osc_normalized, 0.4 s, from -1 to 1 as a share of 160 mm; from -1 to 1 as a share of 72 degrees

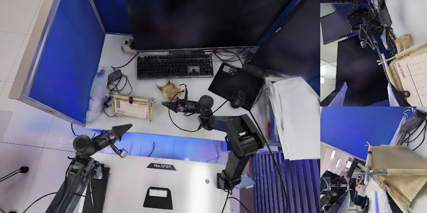R 325 5 142, 8 100 -1, 43 -4 -90, 41. L 196 148 188, 59 -80 -10, 18 26 -95, 56. Camera 71 13 906, 30 1 -96, 8 -100 1

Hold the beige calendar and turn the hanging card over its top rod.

[0.003, 0.037, -0.005, -0.001, 0.001, -0.001, 0.10, -0.004, -0.004, -0.002, -0.001, -0.001, -0.002, -0.28]
